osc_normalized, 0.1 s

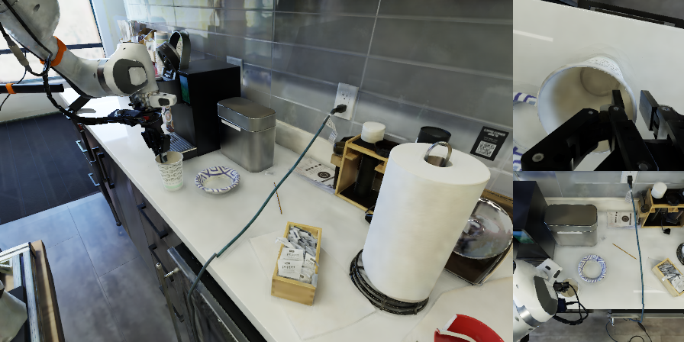R 481 233 98, 2 -15 -99, -24 96 -14, 23. Camera 260 -571 539, 52 67 -53, 80 -61 1

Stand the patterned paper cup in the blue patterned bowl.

[-0.001, -0.001, 0.003, 0.000, 0.000, 0.000, 0.85]
